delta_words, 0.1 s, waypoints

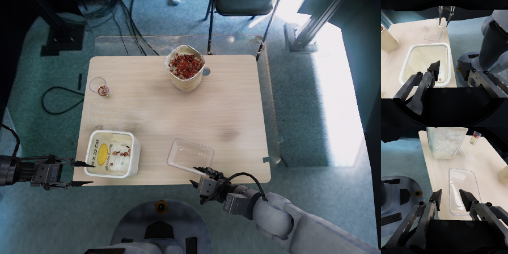R 13 717 31, -64 68 36, 29 -22 93, 45. L -310 629 29, 77 64 -1, -6 5 -100, 46. Camera 818, 0 96 28, 100 0 0

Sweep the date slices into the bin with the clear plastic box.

done
